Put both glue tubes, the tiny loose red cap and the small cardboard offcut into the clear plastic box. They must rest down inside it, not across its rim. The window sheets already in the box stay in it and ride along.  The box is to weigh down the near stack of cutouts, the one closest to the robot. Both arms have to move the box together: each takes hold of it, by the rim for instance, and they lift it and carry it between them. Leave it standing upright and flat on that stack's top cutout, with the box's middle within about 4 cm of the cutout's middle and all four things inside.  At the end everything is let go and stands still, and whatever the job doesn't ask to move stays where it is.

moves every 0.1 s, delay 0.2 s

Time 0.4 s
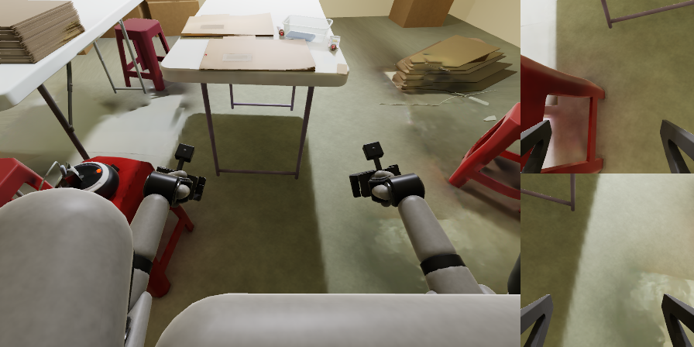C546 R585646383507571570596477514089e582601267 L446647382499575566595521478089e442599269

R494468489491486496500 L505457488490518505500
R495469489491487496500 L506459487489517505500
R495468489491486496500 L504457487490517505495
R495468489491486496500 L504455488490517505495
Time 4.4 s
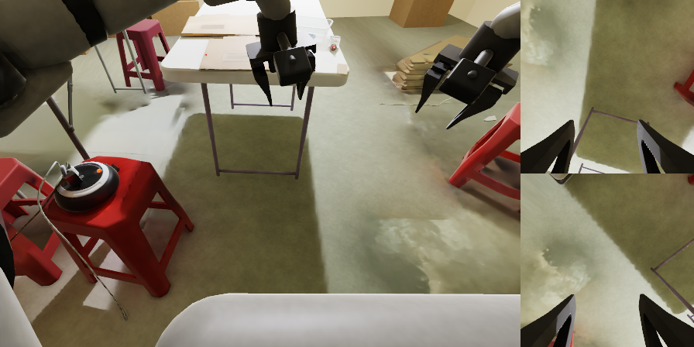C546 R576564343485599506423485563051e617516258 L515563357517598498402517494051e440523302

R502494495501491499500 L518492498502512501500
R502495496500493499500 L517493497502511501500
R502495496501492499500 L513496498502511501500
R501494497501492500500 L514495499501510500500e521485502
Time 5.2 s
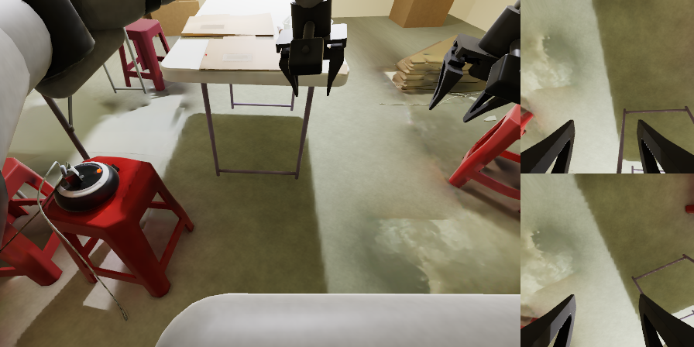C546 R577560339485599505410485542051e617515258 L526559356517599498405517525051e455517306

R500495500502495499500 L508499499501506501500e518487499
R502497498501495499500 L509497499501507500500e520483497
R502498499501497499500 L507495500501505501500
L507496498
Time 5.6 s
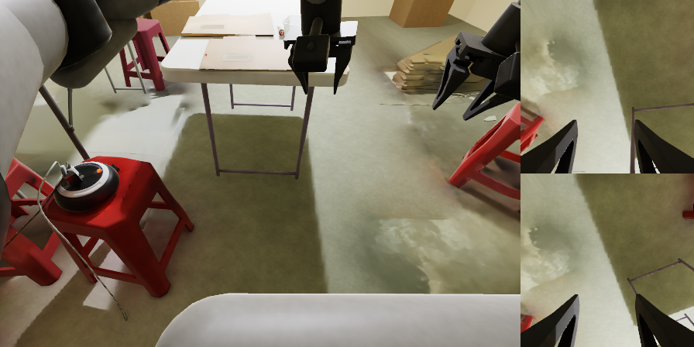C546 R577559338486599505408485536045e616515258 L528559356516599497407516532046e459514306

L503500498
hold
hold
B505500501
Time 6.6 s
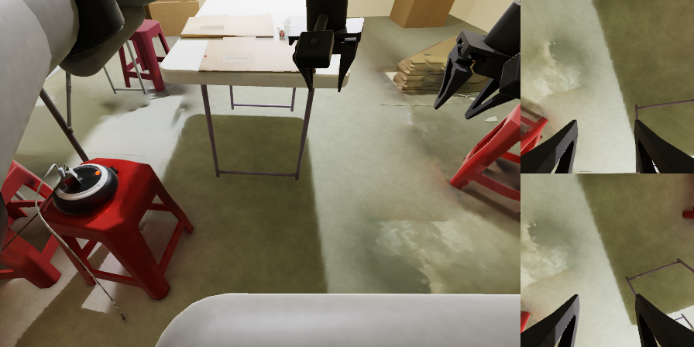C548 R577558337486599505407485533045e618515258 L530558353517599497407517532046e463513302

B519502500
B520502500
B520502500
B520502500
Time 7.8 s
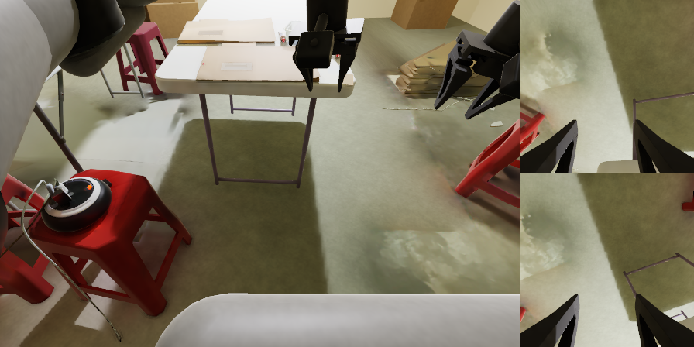C548 R576558337486599506407485534045e615515257 L528558354516599496407517534046e461512303

B519503500
B519502500
B519502500
B519502500
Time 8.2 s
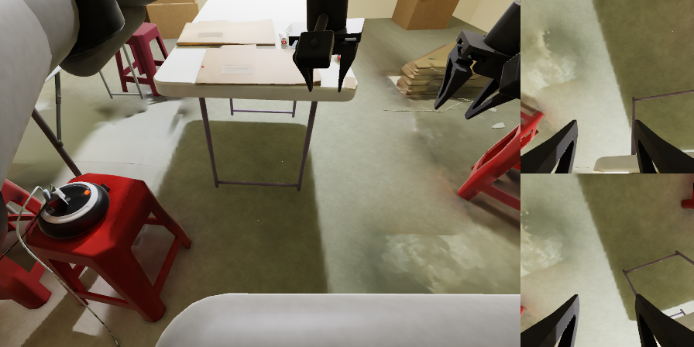C547 R576556340486599505407485532045e617513260 L528556355516599497407517532046e462510304

B520502501
B520502500
B520502500
B520502500
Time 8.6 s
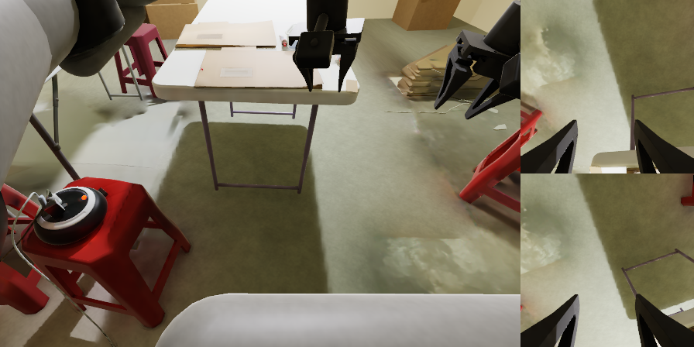C547 R576556338486599506407485534045e617513259 L529556355516599496407517533046e462510304

B519502500
B519502500
B519502500
B519503500
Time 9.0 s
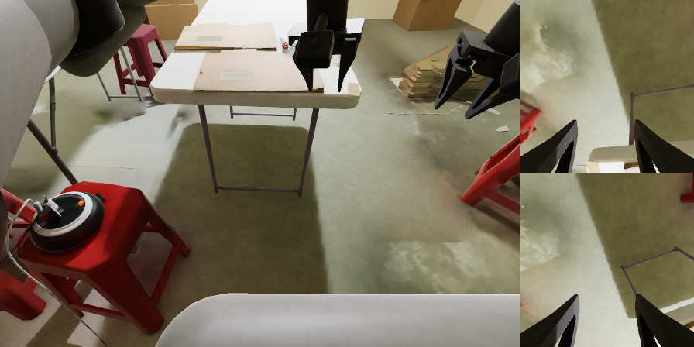C547 R576555338486599506407485534045e616511258 L529554355516599496407517534046e462509304

B520503500
B520503500
B520502500
B520502500
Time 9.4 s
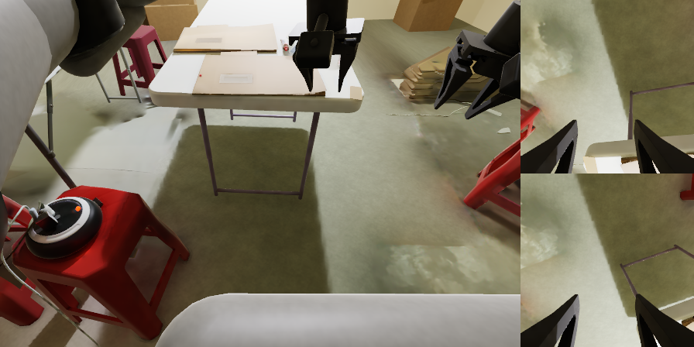C547 R574558341486599505407485533045e615515261 L527558357516599497407517533046e460512306

B520502500
B519502500
B519502500
B519502500
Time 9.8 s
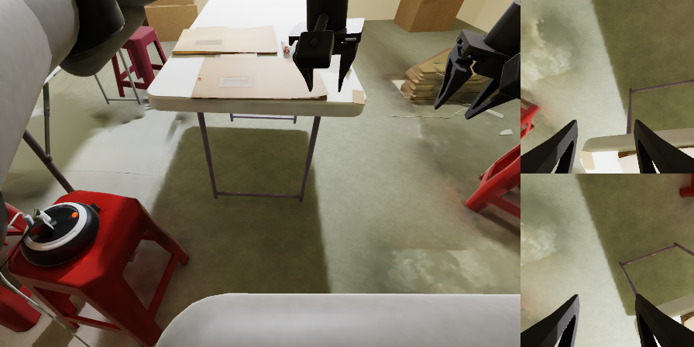C547 R577559339486599505407485533045e617516260 L529559355516599497407517533046e463513304

B519502500
B520502500
B520502500
B520502500
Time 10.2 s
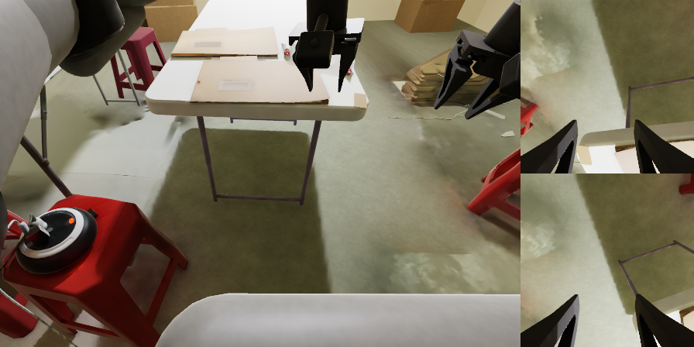C546 R575556338486599505407485533045e616513259 L528556355516599497407517533046e461510304

B520503500
B519503500
B519503500
B519502500
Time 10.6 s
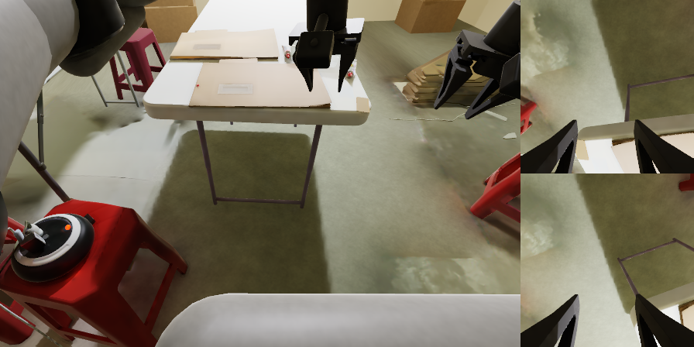C547 R576557339486599505407485533045e618513260 L529557355516599497407517532046e463511304

B519502500
B520502500
B520502500
B520502500
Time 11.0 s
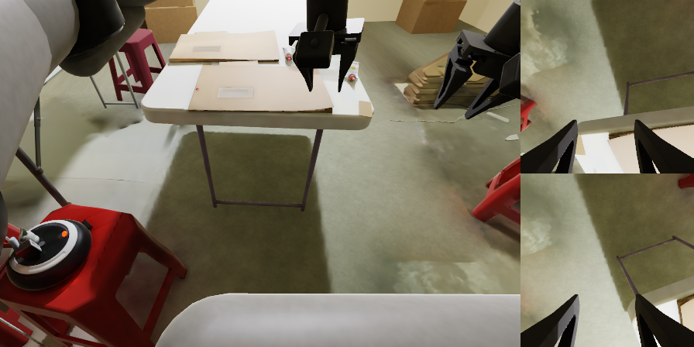C546 R575560338486599505407485532045e616516259 L527560354516599497407517532046e461514303

B520502500
B519502500
B519502500
B519502500
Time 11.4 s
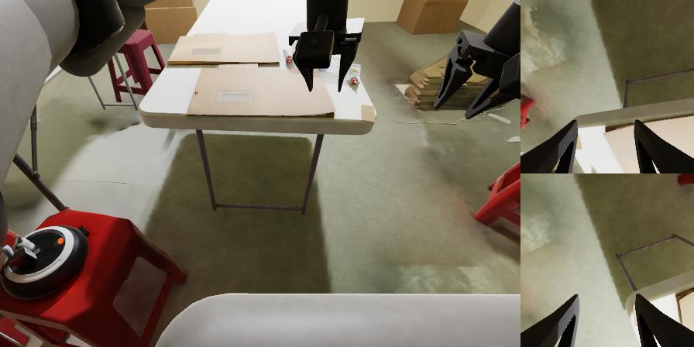C547 R578557340486599505407485533045e619514260 L531557356516599497407517533046e464511304

B520502500
B520502500
B520503500
B520503500
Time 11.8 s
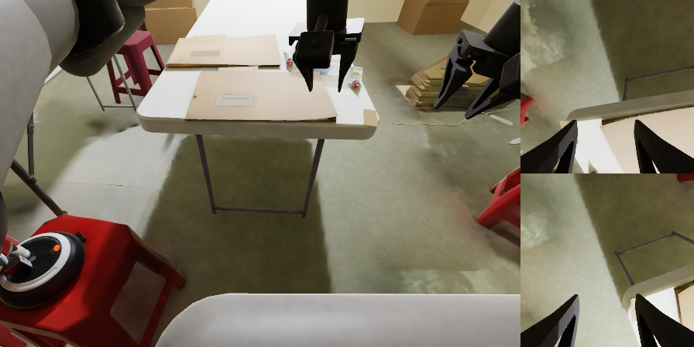C547 R579558337486599506407485533045e620515258 L532558354516599497407517533046e465512303

B519503500
B519502500
B519502500
B519502500
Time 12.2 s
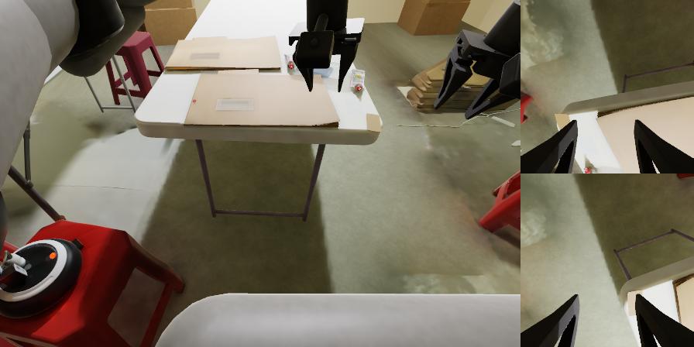C547 R577555335486599506407485533045e617512255 L529555351516599497407517533046e462510300

B520502500
B520502500
B520502500
B520502500
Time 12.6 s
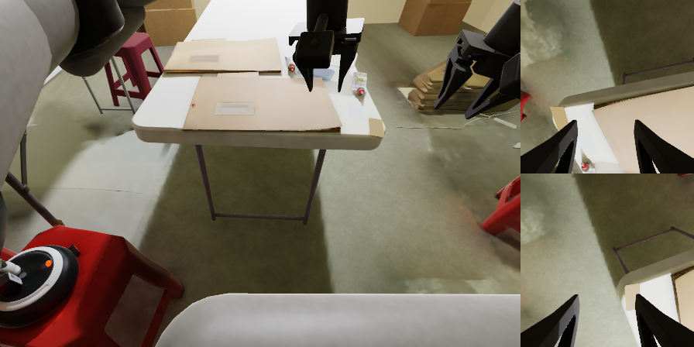C547 R578557340486599506407485534045e618513260 L531556356516599496407517534046e464511306

B520502500
B519502500
B519502500
B519503500
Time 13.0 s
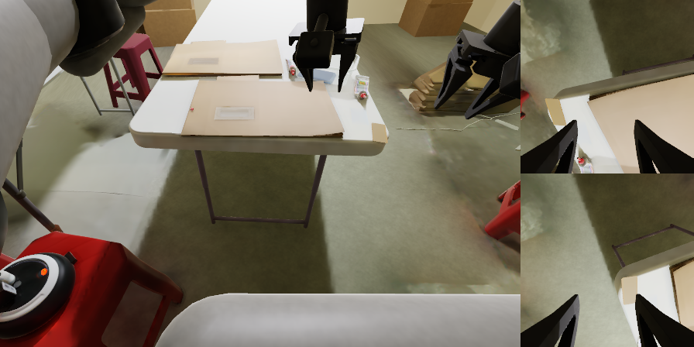C546 R575559338486599506407485534045e615516258 L528559354516599497407517533046e461513304

B519503500
B520503500
B520502500
B520502500
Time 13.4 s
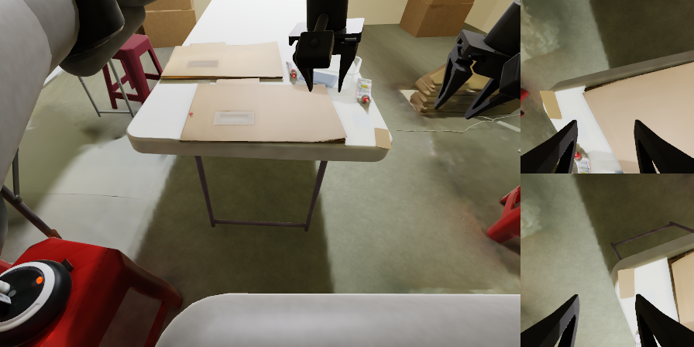C547 R576559339486599505407485533045e617515259 L529558355516599497407517533046e462513304

B520502500
B519502500
B519502500
B519502500
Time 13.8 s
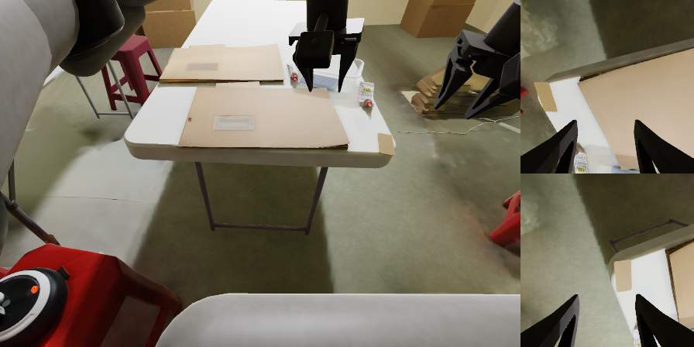C547 R577559339486599505407485533045e617516259 L530559355516599497407517533046e463513304

B519502500
B520502500
B520502500
B520502500
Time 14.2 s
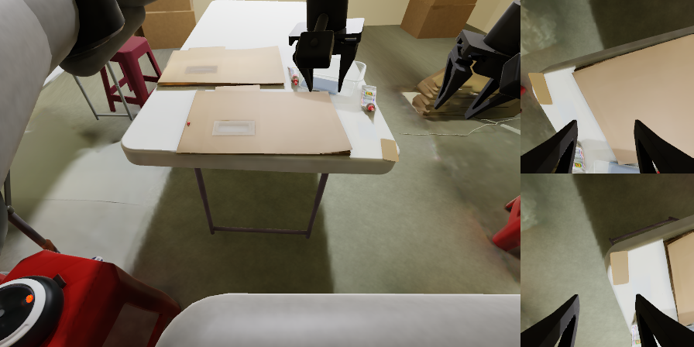C547 R576557341486599505406485532045e618514262 L529557356516599497407517532046e463511305

B520503500
B519503500
B519503500
B519502500
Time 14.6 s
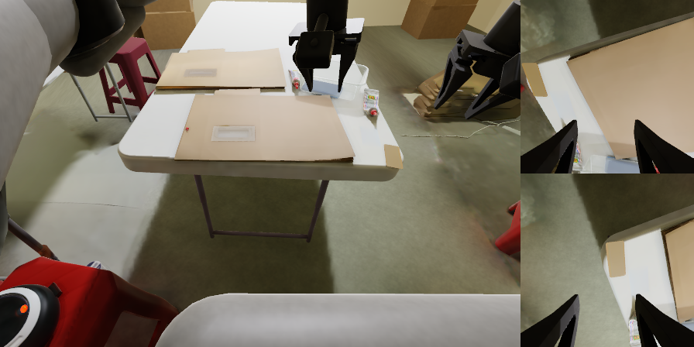C547 R575557338486599506407485534045e616513258 L528556354516599496407517533046e461511304

B520502500
B520502501
B520502501
B520502500
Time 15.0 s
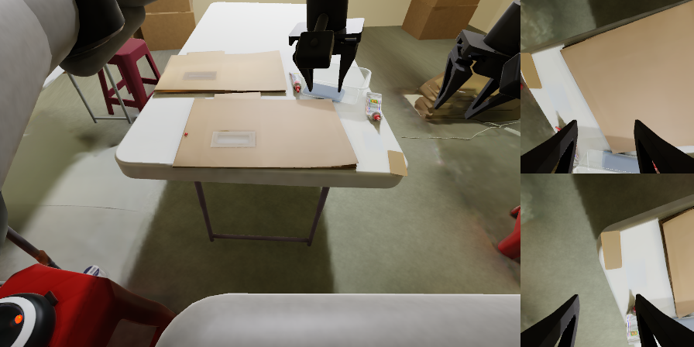C546 R576556340486599505407485532045e618512260 L529555355516599497407517532046e463510304

B519502500
B519502500
B519502500
B520502500
